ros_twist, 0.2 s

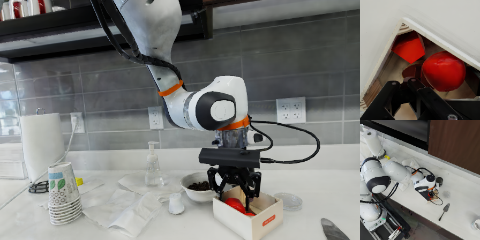R 482 -193 49, -1 -1 -100, -1 100 -1, 60. Camera -15 -303 346, 88 46 -11, 45 -89 -7

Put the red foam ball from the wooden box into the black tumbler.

twist: {linear: {x: -0.001, y: 0.000, z: -0.008}, angular: {x: 0.00, y: 0.00, z: 0.00}}
gripper: {position: 0.060}
